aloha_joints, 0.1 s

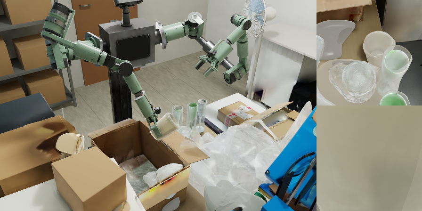R joints 32 68 -34 -86 104 39 13, 570 -122 326, 43 28 -86, 84 -46 27, 72. L joints 26 70 -94 -113 -98 115 3, 364 227 444, -5 -76 -65, -100 6 0, 73. Camera 1492 -620 1188, -73 39 -56, 47 88 0
[0.454, 1.214, -1.645, -1.969, -1.716, 2.012, 0.059, 0.97, 0.561, 1.193, -0.596, -1.504, 1.816, 0.680, 0.228, 0.96]

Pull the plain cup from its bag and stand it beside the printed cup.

[0.454, 1.214, -1.645, -1.969, -1.716, 2.012, 0.059, 1.00, 0.526, 1.127, -0.554, -1.508, 1.814, 0.624, 0.050, 0.44]
